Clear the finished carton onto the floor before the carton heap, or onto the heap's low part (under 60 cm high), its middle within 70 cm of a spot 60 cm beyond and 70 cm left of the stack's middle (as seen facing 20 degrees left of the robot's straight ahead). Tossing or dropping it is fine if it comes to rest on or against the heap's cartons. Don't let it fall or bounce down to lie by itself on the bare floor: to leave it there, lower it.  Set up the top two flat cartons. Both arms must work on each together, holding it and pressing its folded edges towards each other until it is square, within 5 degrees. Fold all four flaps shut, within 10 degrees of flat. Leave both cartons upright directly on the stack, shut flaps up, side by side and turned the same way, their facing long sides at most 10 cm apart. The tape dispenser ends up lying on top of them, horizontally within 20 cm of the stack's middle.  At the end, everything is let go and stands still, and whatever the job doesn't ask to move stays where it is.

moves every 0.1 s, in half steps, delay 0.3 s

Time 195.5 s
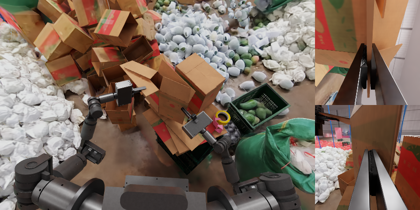C561 R539752382437495578578500563000e625801268 L484732404590516541513401510003e393781326

R525498515496498496500 L511502487
R525500513498500496500e507498512 L513502485
R525500513498500496500e503498510 L515502485
R525502515496500496500 L515502485
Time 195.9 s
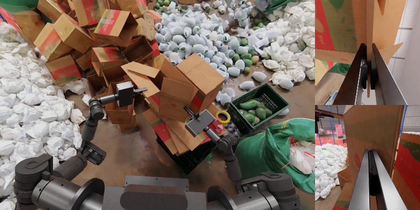C561 R545752385436500577577500564000e628801271 L486732401590516541513401510003e395782325

R521500513496500496500 L511500487
R521500511496500496500 L513500487
R523502513496500496500 L517502483
R525502513496500496500 L517504481
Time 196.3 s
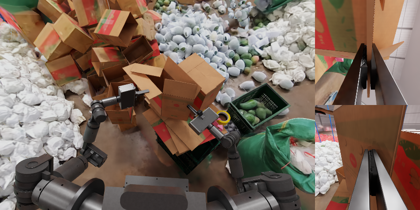C561 R549752388436504577577500564000e630800274 L489732399590516541513401510003e397783323

R517500509 L511502487
R515500509498500498500 L511502487
R521504509496498496500 L517504483
R523504511494500494500 L519504479
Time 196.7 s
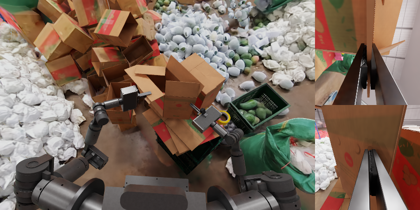C561 R553753390436507577577500564000e633799277 L492733395590516541513401510003e399783320

R515502509 L513502485
R512500507498500498500 L513502487
R516504507496498496500 L517504483
R519504509496500496500 L519506481
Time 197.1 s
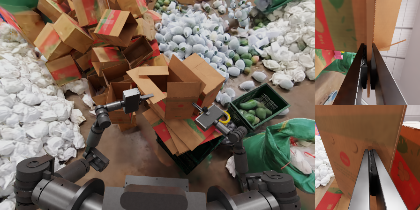C561 R557754392436512576577500564000e635798281 L495733392590516541513401510003e401784318

R514502507 L513504485e519502485
R512502505498500496500 L513504485e517502485
R514506505496498494500 L517504481
R514504507496498496500 L519506479
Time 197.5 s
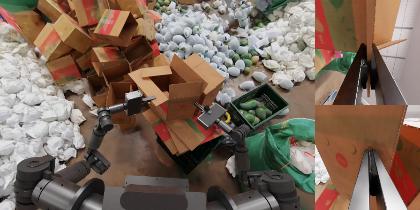C561 R561755393436516575576500565000e638796284 L499735388590516541513401510003e404785314

R510504505e498498506 L513504485
R510504503e498500500 L513506485
R512506503498500500500 L517506483
R512508503 L519508481
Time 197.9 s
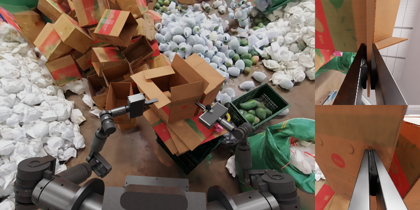C561 R563756394436520574576500565000e640796285 L502736384590516541513401510003e407786311

R508506504 L513506485e496502498
R508506502 L513506485e492502500
R510508501 L515508485
R510508501 L515508485
